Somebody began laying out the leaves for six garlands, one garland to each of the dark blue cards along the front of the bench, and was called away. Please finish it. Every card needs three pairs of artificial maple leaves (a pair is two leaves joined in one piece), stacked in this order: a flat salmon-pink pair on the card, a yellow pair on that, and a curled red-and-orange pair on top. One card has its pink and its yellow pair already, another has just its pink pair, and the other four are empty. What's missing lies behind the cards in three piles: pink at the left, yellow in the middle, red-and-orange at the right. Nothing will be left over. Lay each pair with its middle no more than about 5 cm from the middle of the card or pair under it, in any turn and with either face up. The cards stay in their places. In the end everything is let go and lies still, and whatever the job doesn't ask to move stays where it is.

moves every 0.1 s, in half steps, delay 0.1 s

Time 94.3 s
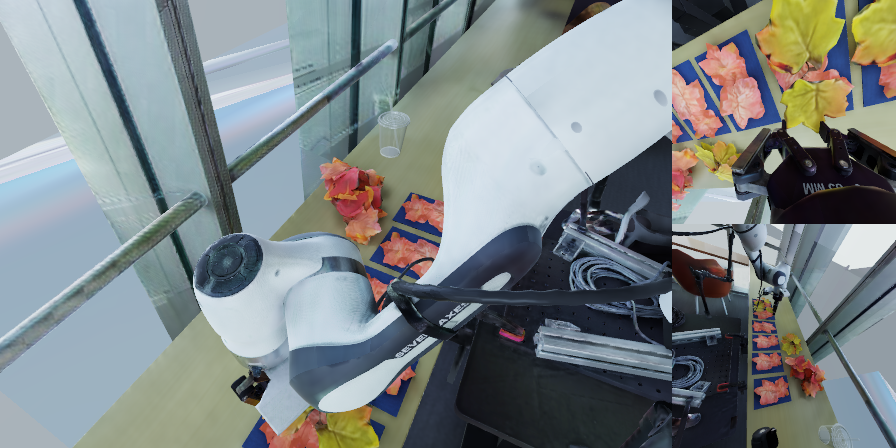C543 R482658325505599515429514431058e581533328

R486540493
R486536493
R486534493
R486532493
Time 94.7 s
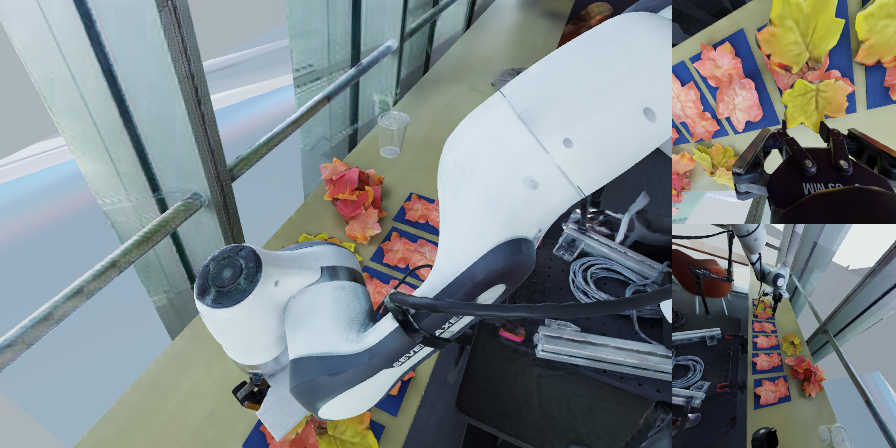C543 R482661325505599515429514431058e580535327

R486530493
R486528493501498502524
R486526493501498502524
R488524495501498502524
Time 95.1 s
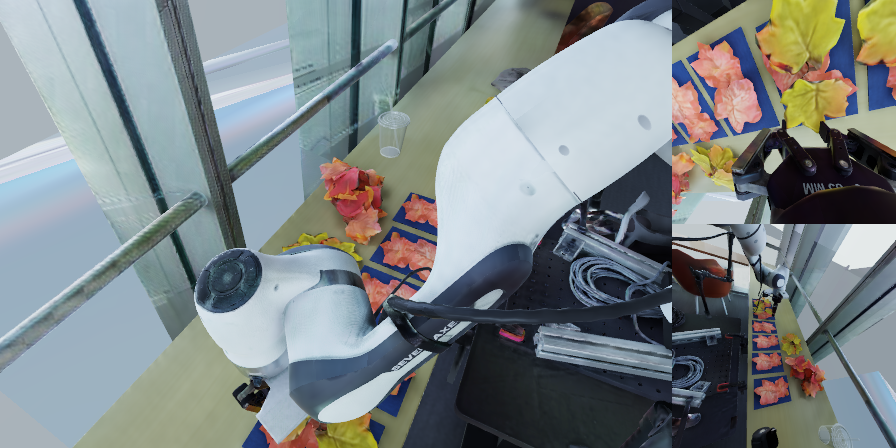C543 R482662325505599515429514431062e580536327

R488522495501498502515
R488522495501498502506
R488520495
R492516497
